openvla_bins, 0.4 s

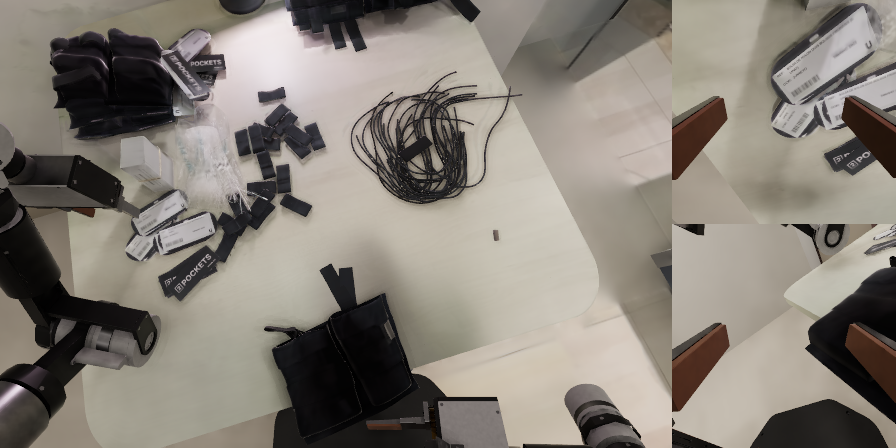R 53 310 476, -97 10 21, 8 -71 70, 74. L -382 -21 611, 8 28 96, 100 1 -9, 74. Camera 640, -6 -27 -96

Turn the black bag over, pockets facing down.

135 146 131 65 109 196 255 128 128 128 128 128 128 255
